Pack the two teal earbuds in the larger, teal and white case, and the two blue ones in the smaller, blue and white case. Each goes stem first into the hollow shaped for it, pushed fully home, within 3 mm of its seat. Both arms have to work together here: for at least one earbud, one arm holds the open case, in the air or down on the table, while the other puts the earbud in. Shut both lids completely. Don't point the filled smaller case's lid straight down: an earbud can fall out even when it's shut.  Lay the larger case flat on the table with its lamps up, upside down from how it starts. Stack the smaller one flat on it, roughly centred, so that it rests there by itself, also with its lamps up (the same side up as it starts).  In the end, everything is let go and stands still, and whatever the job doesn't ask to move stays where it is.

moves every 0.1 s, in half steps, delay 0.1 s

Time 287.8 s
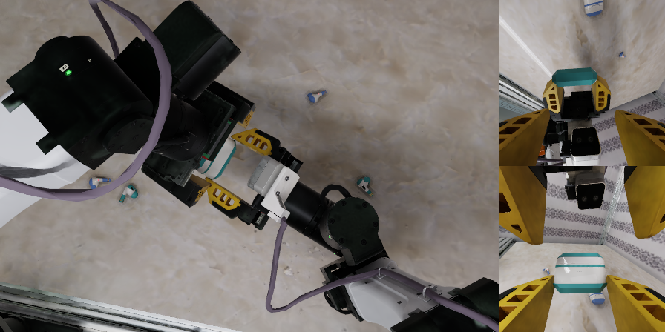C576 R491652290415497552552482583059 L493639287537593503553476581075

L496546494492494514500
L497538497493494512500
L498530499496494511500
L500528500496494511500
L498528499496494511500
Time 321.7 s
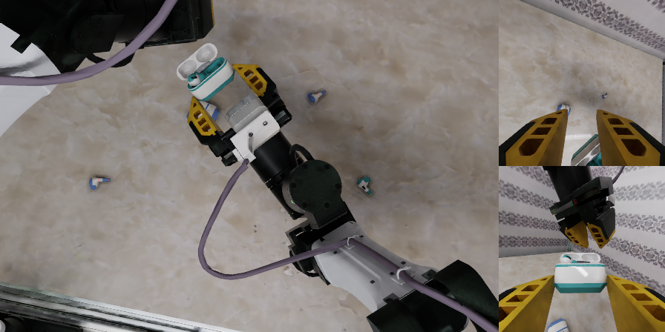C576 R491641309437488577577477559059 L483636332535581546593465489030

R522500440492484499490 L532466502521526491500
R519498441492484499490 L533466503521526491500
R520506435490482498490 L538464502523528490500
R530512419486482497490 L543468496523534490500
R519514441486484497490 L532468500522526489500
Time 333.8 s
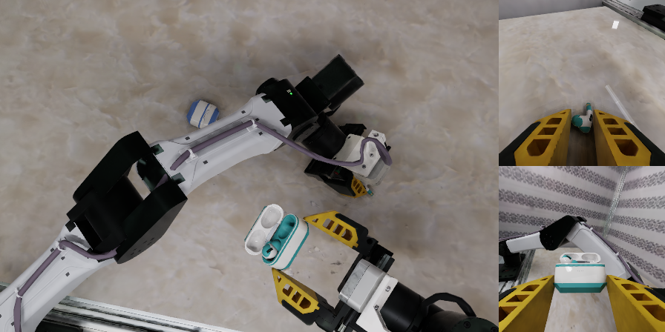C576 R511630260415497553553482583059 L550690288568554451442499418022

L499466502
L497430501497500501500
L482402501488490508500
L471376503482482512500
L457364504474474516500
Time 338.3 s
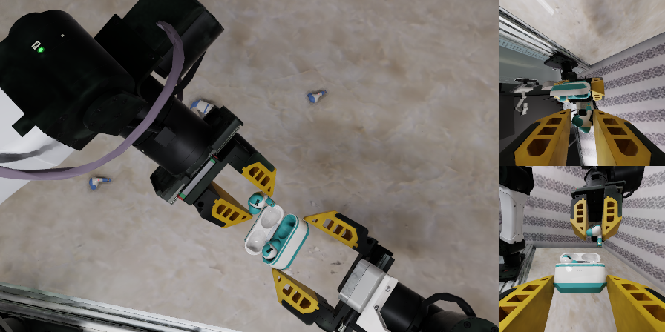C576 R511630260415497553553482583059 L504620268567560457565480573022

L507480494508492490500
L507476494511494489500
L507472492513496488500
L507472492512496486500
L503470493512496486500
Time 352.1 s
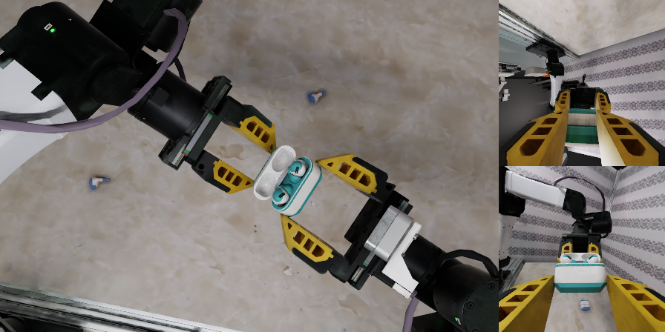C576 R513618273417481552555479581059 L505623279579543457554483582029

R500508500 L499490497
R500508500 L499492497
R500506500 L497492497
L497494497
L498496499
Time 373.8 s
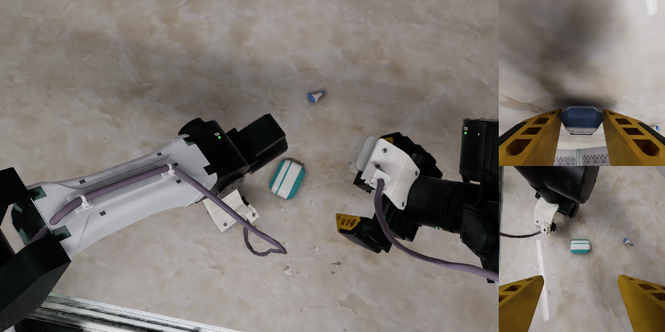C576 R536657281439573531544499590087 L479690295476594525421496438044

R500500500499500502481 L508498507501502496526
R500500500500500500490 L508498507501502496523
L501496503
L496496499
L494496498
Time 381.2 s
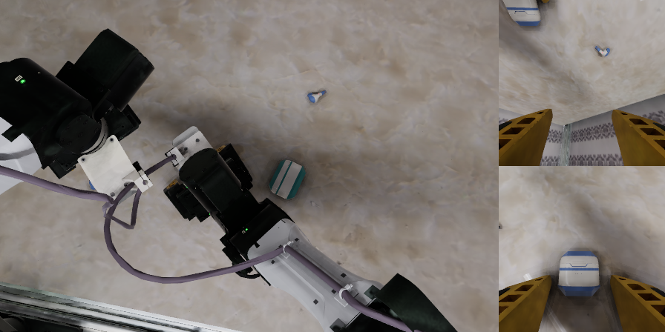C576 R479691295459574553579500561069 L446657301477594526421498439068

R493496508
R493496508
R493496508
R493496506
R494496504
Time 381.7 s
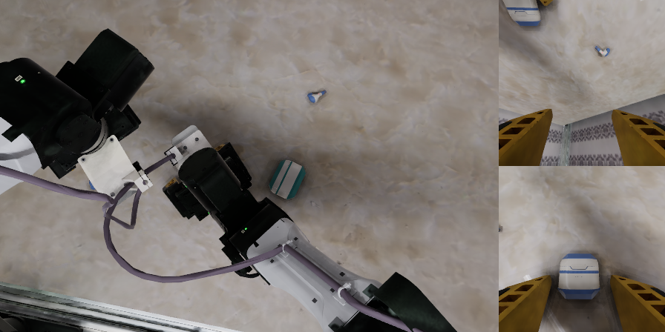C576 R479691296459573554579500561069 L446657301477594526421498439068

R496498500
hold
hold
hold
hold
R503502499500500500460 L499500502500502500460
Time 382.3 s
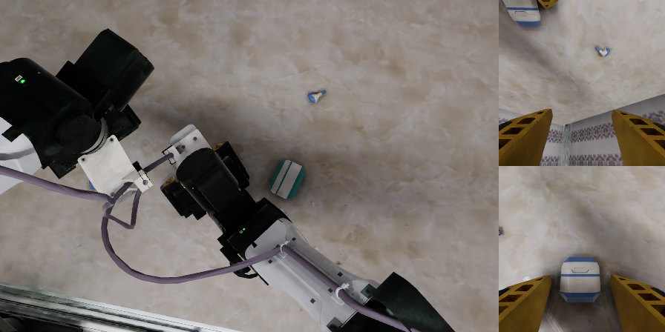C576 R478690296458572555579500561069 L446657301477594526421498439068

R502502501500500500460 L499500502500500500460
R500502500500500500460 L500500500500502500473
R503502499500500500460 L502500501500502500492
R503502499500500500460
R503502499500500500460
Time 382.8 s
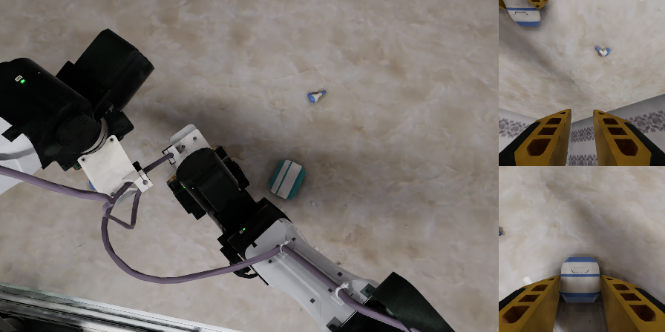C576 R478690296458572555579500561044 L446657301477594526421498439022

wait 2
R503502499 L498494499503486493500
R503502497 L495490496505470487500
R503504497 L494484493507456481500
R503504497 L489478491509448478500
R503504497 L487474488507444477500
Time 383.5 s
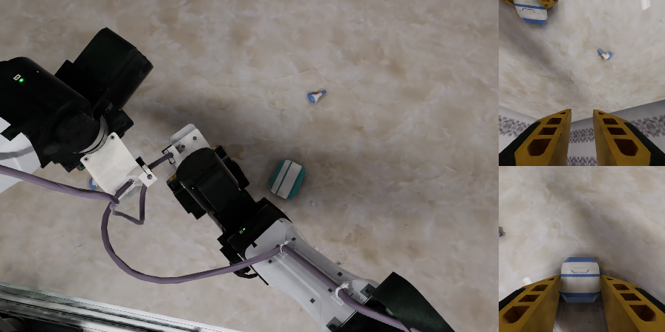C576 R478690296458572555579500561044 L446657301479595525431504428022

R503504497 L485470483508442475500
R503504497 L484468481508440475500
L483468478507440477500
L482470475505440476500
L484470476503440477500
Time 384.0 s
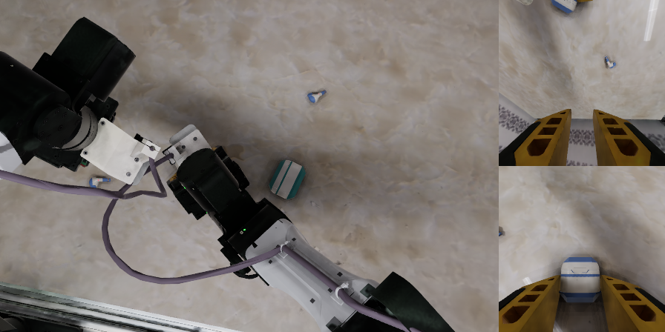C576 R478690296458572555579500561044 L445655300484596524456515412022

L483472478503440477500
L485472479503440477500
L486474477503440477500
L486472477503438475500
L487472478503438475500
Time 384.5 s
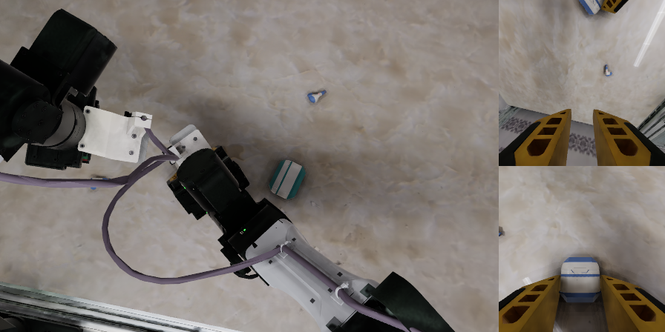C576 R478690296458572555579500561044 L444653299488597522489520403022

L489472480503438475500
L492474482501438477500
L492476482501438477500
L494476483501438477500
L494478483500438478500
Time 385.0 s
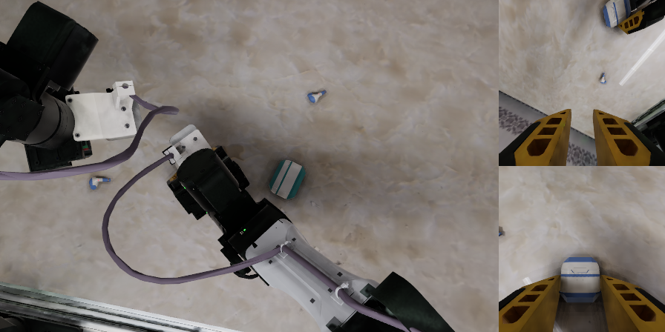C576 R478690296458572555579500561044 L443651298493598520526521406022

L496476483498438478500
L498476484499438476500
L497476486498438478500
L500478485498438478500
L501476487498438478500
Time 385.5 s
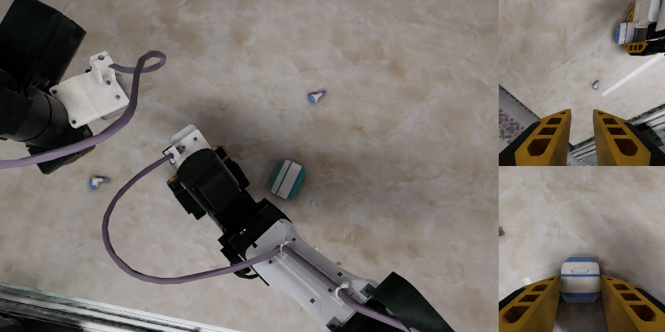C576 R478690296458572555579500561044 L443649298498598517558515420022

L503478488498438478500
L504478489496438477500
L506480490496438479500
L508480490496438479500
L507482492493438480500
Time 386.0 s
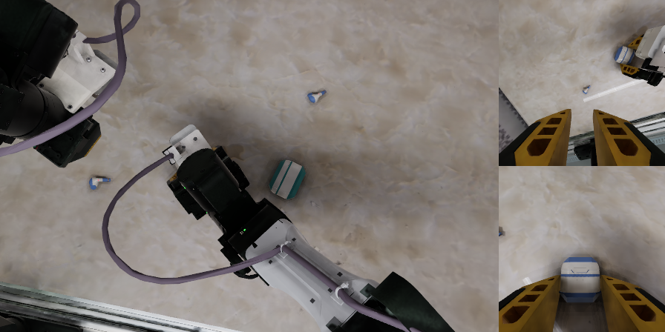C576 R478690296458572555579500561044 L445647298504599516583506444022

R501470498 L509484493493438480500
R500442500 L511486494490440481500
R500438500 L507492492491454485500
R493414508510490508490 L509494495491452485500
R480392522523482522490 L510498496488450487500
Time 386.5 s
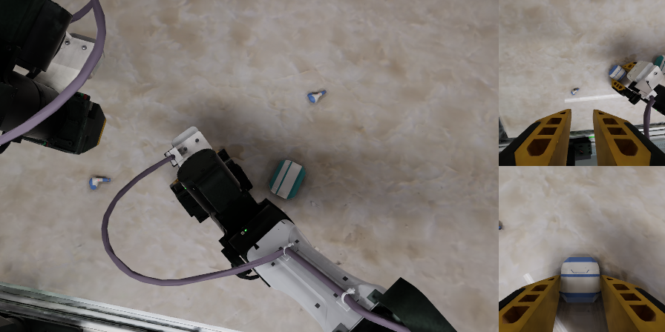C576 R480690294460575553579499561044 L447645298510598517596495473022

R470382531535472531490 L515496500487444484500
R467384534539466537490 L519494501485440483500
R462388536544462541490 L522494500485440483500
R455384536547458545490 L522494498485440483500
R452376534550456546490 L523494496483440482500
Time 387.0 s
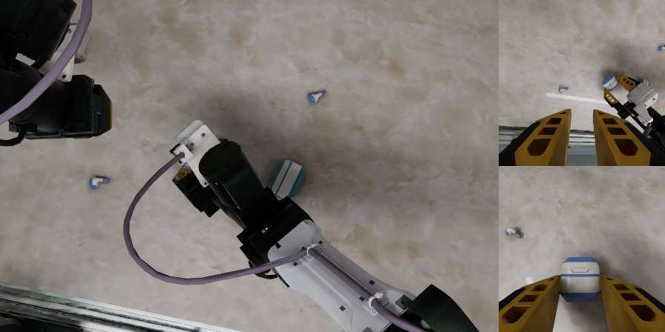C576 R479683297446565554572501570044 L451644300514598515599485504022

R450372534552456547490 L525494497483440482500
R451376530552456547490 L529494499481440484500
R455386525553456545490 L531494497481440484500
R459400520550456542490 L531494497481440484500
R463410517548456541490 L530492495481440484500
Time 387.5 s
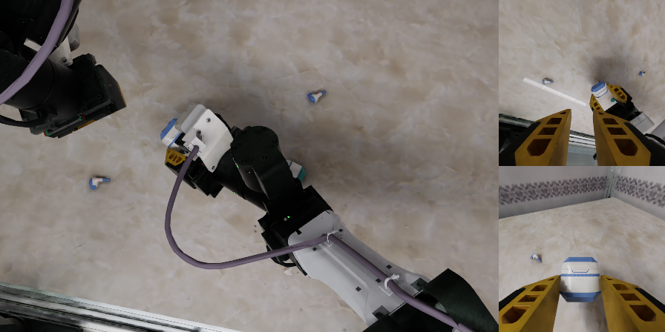C576 R475670303424539552557500582044 L456642302520597514589476539022

R464406515550454542490 L531490497480440485500
R463392517554454543490 L533492498478442485500
R464380520557456545490 L534492496477442487500
R467376517557456545490 L532494496476442486500
R475398507547466534490 L532492496476442486500
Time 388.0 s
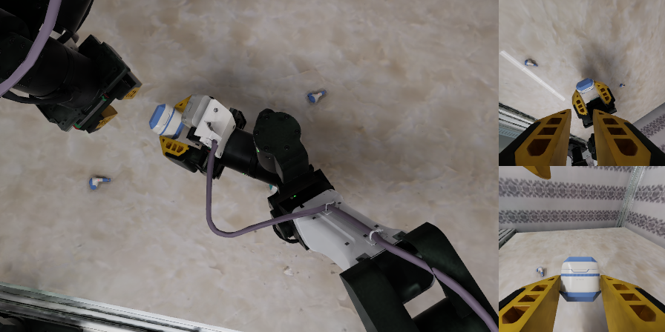C576 R471663307409514539539494592044 L462640305525596514568473568022

R484420498534476522490 L532492496476442486500
R489438491524484516490 L534494496476442486500
R491448496519488512490 L536498495474442485500
R491454501517490511490 L530512495478456491500
R493458501516492509490 L522522494483470495500
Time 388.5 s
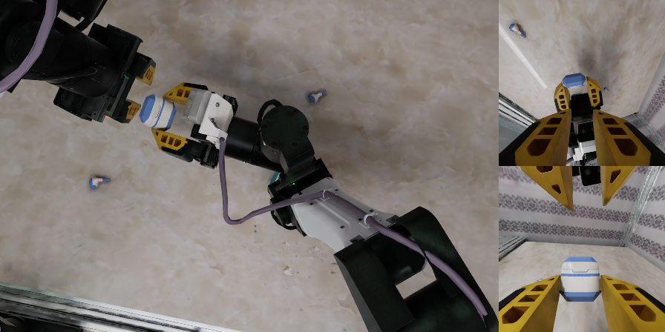C576 R469656307405501531530487594044 L469638307530595512537477590022

R495466502514494508490 L516526493488482497500
R499482502507498505490 L512526496493488497500
R501492503 L510530496494492500500
R502500505 L510534496494494500500
R500504504 L512534496496496499500
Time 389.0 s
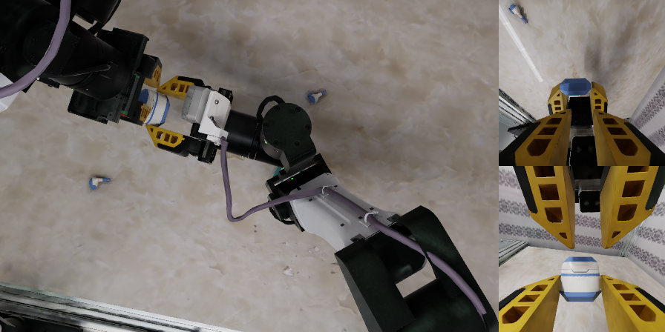C576 R468651307404495528528482594044 L470640306530595511531480593022

R501504503 L512532496
R499504502 L510526497
L508518497
L506516496
L505516493
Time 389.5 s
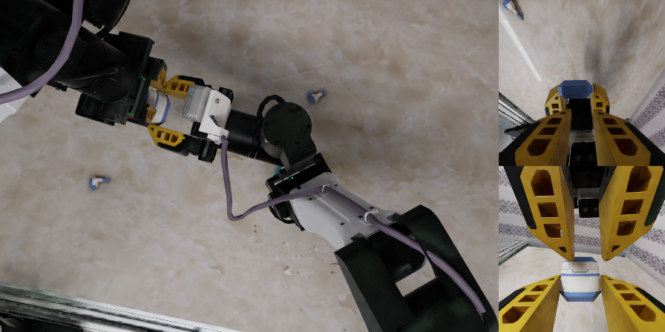C576 R468651307404495528528482594044 L471642307531595511530480593022

L503516493
L503514493
L503508497
hold
hold
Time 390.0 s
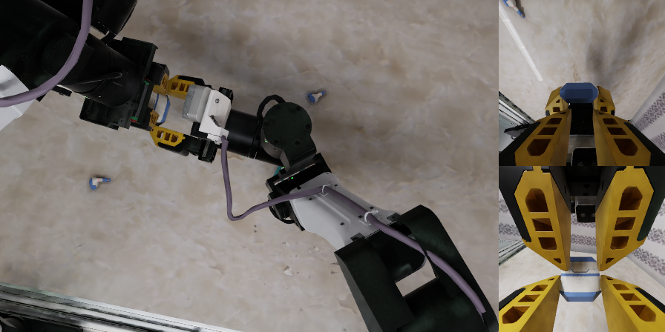C576 R468651307404495528528482594044 L472645306530595510529481594022

hold
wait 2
L492508499499500502500
L485518500497500503500
L485516500
L488508504
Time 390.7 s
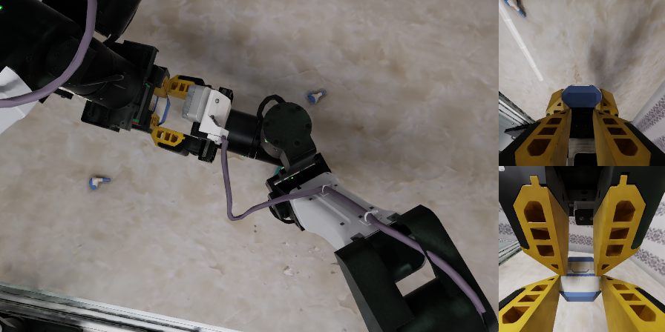C576 R468651307404495528528482594044 L471647305529595508529483594022

L491502505
L491500507
L484496507
L482492508
L475490509
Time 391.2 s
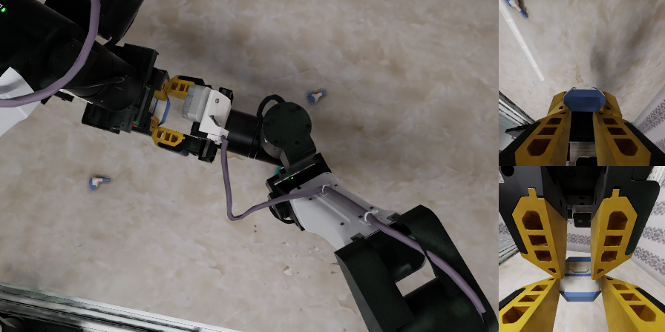C576 R468652307404496528528483594044 L471647305530595507529484594022

L473488508
L468488509
L465488512
R500494500 L462492513505500504500
R501494498 L461496512505500504500
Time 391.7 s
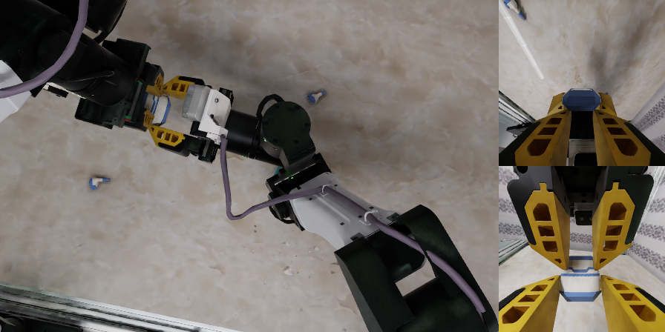C576 R468653307404497528529484594044 L469647306532594507529483594022

R501492498 L459498510504500506500
R501488496506498502490 L459498510504500506500
R501484496506498502490 L460494508506500507500
R500484496507498503490 L458490507506502507500
R500484496506498502490 L459478505506502507500
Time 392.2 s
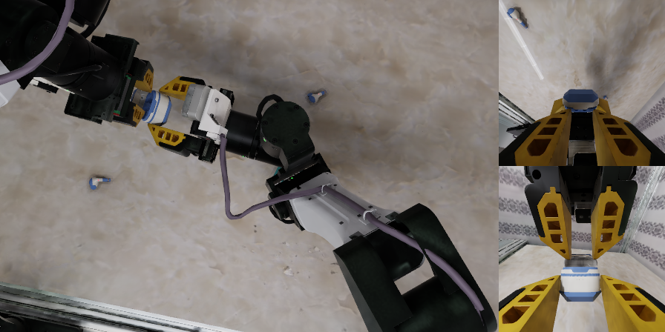C576 R468654308404497529529485594044 L466648308532594507528484595022

R499488497 L458464502507502505500
R501492498 L464464498505502504500
R499494497 L471464497505502504500
R499494497 L476466495505502504500
R501494498 L480466496507502505500
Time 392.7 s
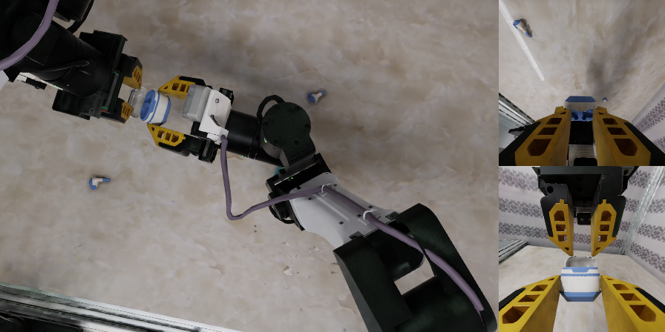C576 R468653308404496529529483594044 L463648309531595506528484595022

R500494500 L480468496507502503500
R500494500 L482468497507502503500
R500494500 L484472498506500502500
R500494500 L487478499
R500494500 L492490499
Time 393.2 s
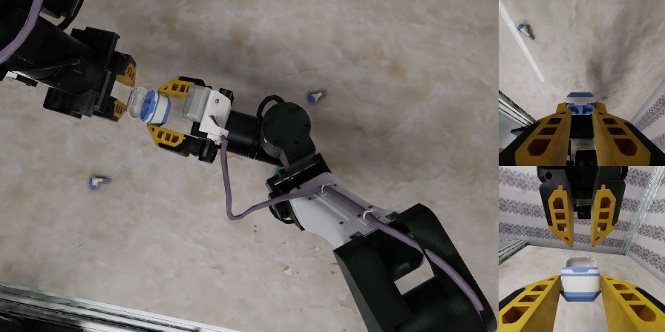C576 R468653307404496528528483594044 L461644309531595508529482594022

R500494500 L496500499
R500494500
R500494500
R500494500
hold
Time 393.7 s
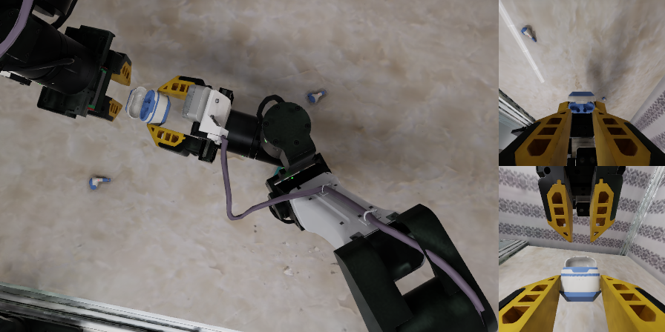C576 R468652307404496528528483594044 L460643308530595508529482594022

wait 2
R500504500
R500504500
R502504501
R507504531501500503490 L493484495506506500513
R510504560503500508490 L487464490510514502513
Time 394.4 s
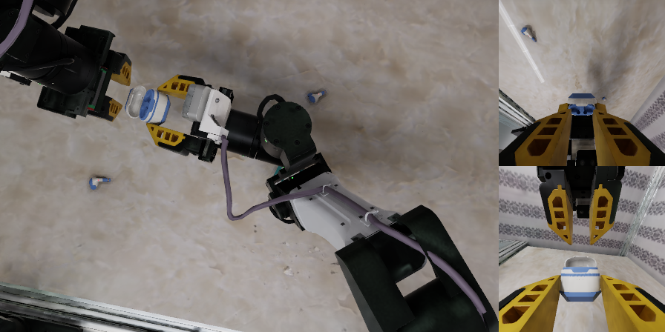C576 R468651308404495528528482594044 L460643308530595509529482594025

R513510564501500507490 L485462490512514503508
R518542572496500505490 L482476486518522503500
R518558574491498505490 L483502484522530505500
R512558561490498504490 L484514487520528504500
R515558564490498504490 L488524497525532503500
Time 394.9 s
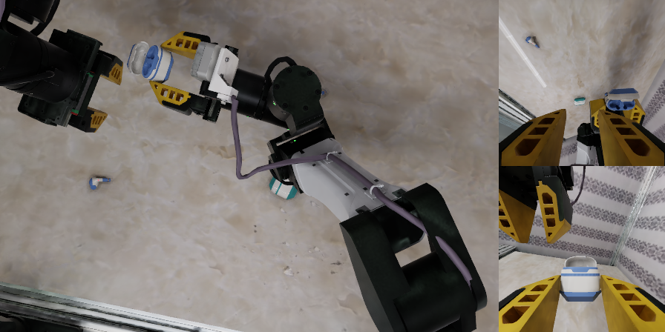C576 R470645323405486528531477592044 L457640304530595512542475588034

R515554569491496507490 L492526510532536502500
R511554563493496506490 L493524512527530502500
R510562539488498502490 L494520515534534501500
R507566514486498498490 L494522515539538500500
R501562503486498498490 L490528509542544502500
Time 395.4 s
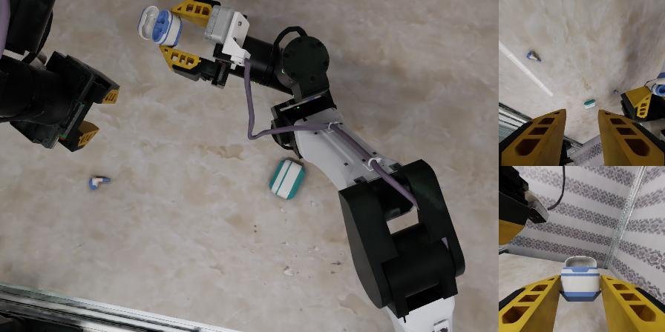C576 R473644332405482527531476592044 L454644302531593518556467576034

R499560504486498498490 L491526511545548501500
R499560504487500499490 L493524517547550502500
R499560504487500499490 L495524517548550500500
R499556504490500498490 L498522516548552500500
R501540503492500499490 L500520515548552498500
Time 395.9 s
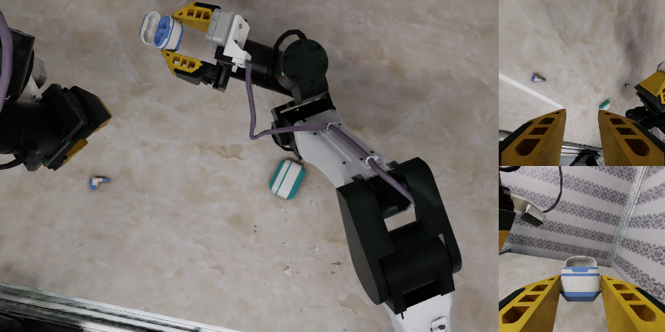C576 R473650332405484526529480593044 L449652298534589528576456548034

R502516501 L505518515546554497500
R500498500 L506518513547554495500
R500494500 L506518511547556495500
L507516509549556496500
L510514508549558496500
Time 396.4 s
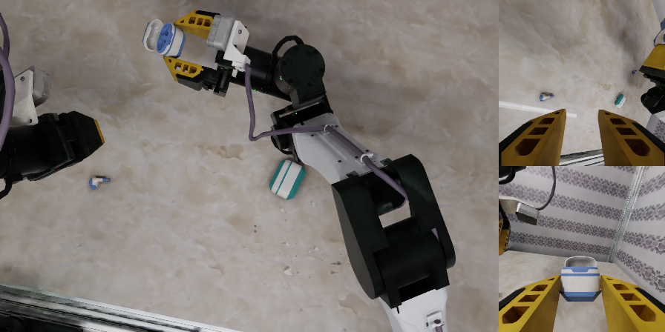C576 R473652332405484526529481594044 L445658297541584535585451519034

L510512508552558495500
L508512507552558495500
L509512506552558495500
L509510506552560495500
L509510504552560495500
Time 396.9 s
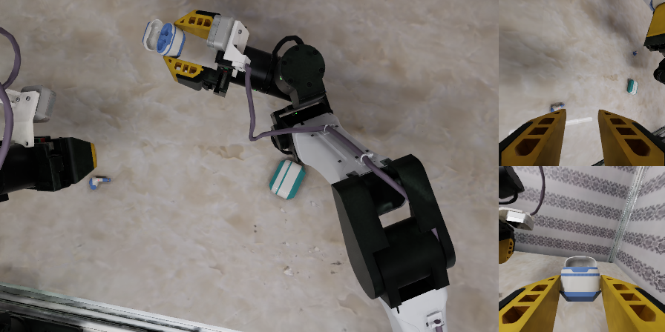C576 R473652332405484526529481594044 L442665295551577538586451484034

L508510501552560495500
L509514499552560495500
L510516496551560497500
L509520495549560496500
L507524492549560496500
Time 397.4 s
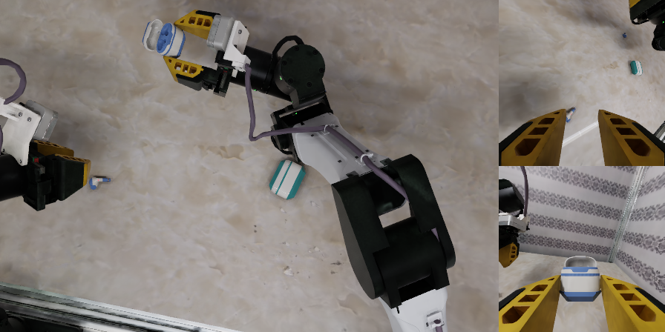C576 R473652332405484526529481594044 L440669293561569539577460450034

L506524490549560496500
L505524487549560496500
L506522485548562493500
L512512487537548493500
L512510486535544493500
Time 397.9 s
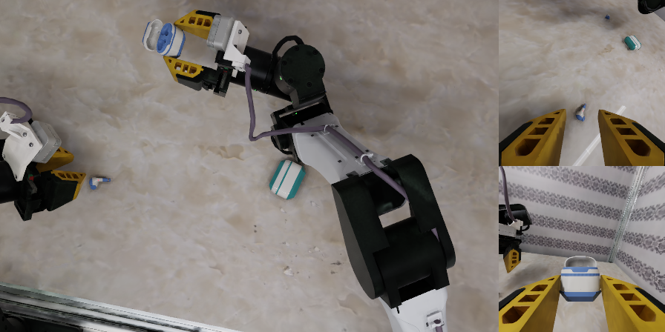C576 R473652332405484526529481594044 L437676292570564533558476422034

L512504486533540492500
L508510486528536490500
L510504487520528489500
L511500489518526488500
L510498491518526488500
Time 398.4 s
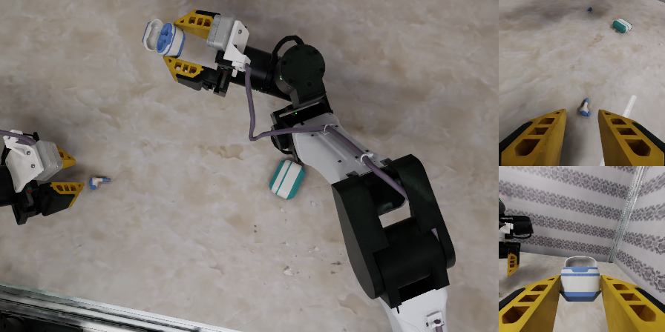C576 R472652332405484526529481594044 L436679291574560529542491410034

L508500490518528488500
L507502488518528488500
L509498489513522488500
L513494488508514486500
L515490491502508486500
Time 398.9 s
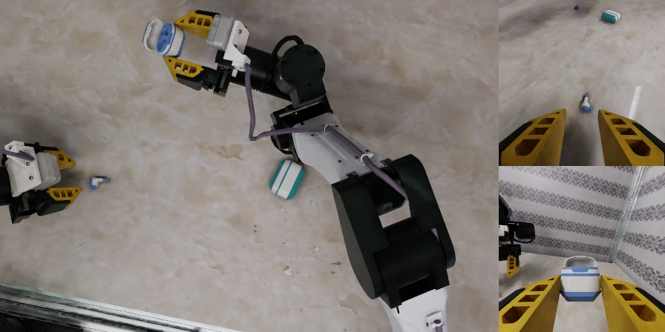C576 R472652332405484526529481594044 L434682290577559524529502404034

L516488493500504485500
L514488493496504483500
L514490493496502483500
L513490494497502486500
L510492497497500490500
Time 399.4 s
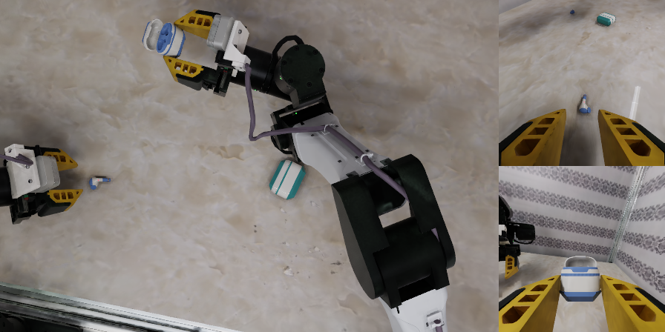C576 R472652332405484526529481594044 L435681289579557523526502404034

L505494498499500493500
L503498497
hold
hold
hold
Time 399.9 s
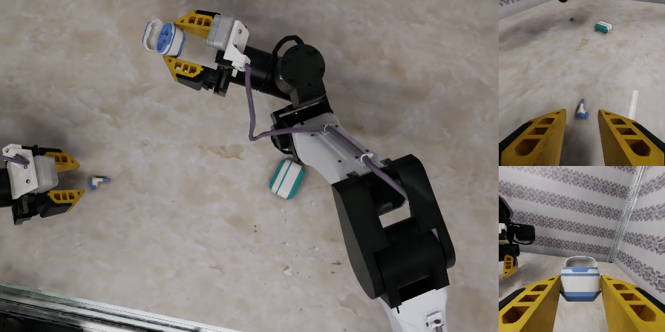C576 R472652332405484526529481594044 L436680289582553522526500403034

hold
L503518503
L509530506
L512536507499500502500
L510532506
L511530504
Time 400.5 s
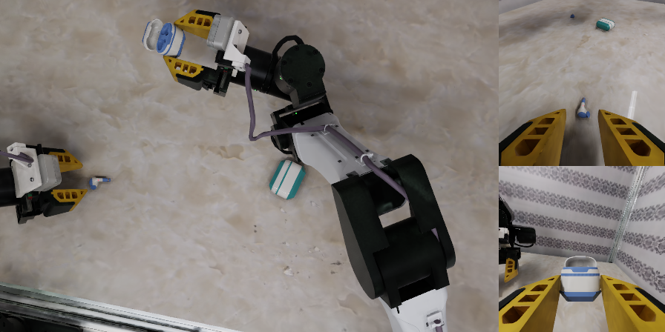C576 R472652332405484526529481594044 L437683290582553522527498404034

L507528503
L508528501
L508524501
L508524501
L508524501
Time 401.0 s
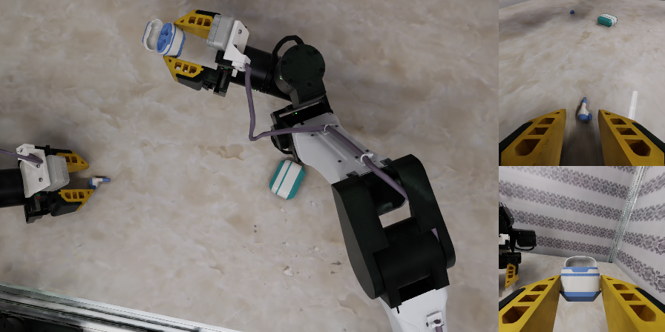C576 R472652332405484526529481594044 L438687290582553522527498404034

L507524499
L507518499
L505514498
L505510498
L504510495
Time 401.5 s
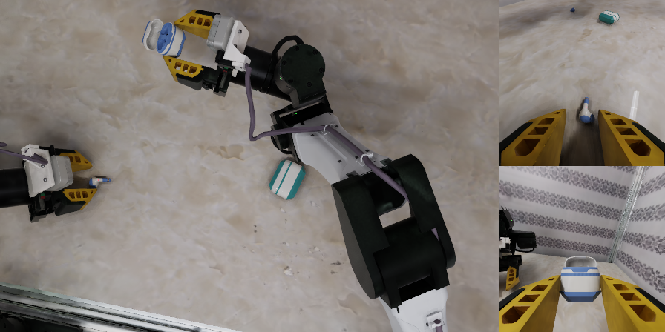C576 R473652332405484527529481594044 L438689291582553522527499404034

L504510495
L505510493
L504510495
L500508500
L497504503
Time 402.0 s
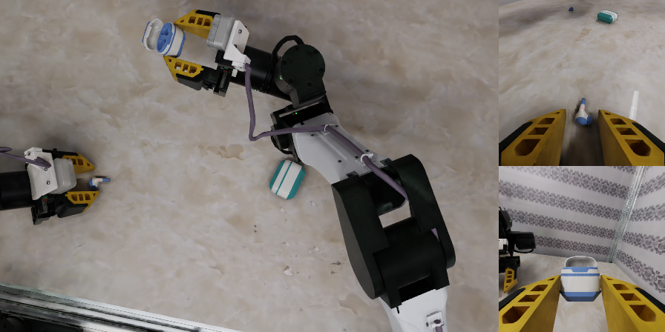C576 R473652332405484527529481594044 L439689290582553522527499404034

L497504501
hold
hold
hold
hold
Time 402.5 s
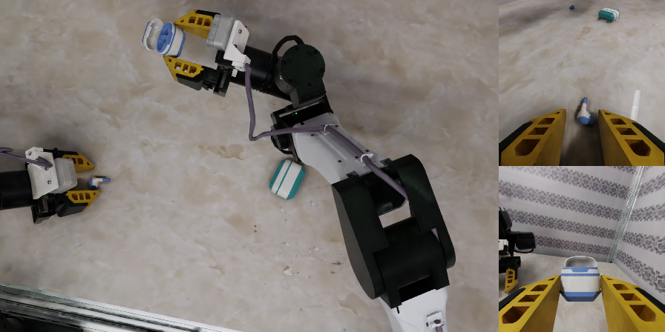C576 R473652332405484527529481594044 L439690290581554523527500404034

hold
L501500498500502500495
L500500500500502500495
L500500500500502500494
L500500500500500500494
L500500500500500500494
